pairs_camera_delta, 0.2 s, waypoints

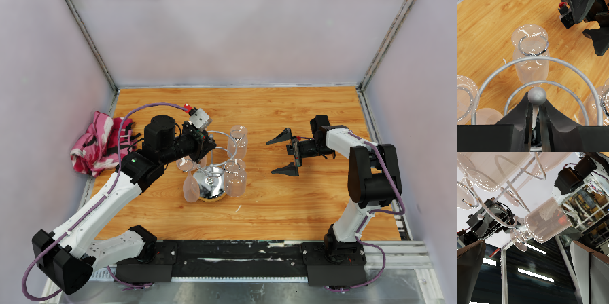R 145 16 898, -97 16 17, 19 96 21, 93. L -46 -27 818, 75 -33 57, 62 65 -43, 6. Camera 968, -2 -51 -86

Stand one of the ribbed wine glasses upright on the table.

R: position x=-5 y=-5 z=-7 rotation rx=-34.1 ry=+2.0 rz=+5.5 | L: position x=-2 y=-28 z=+11 rotation rx=+4.8 ry=-1.9 rz=-7.1 grip=-6
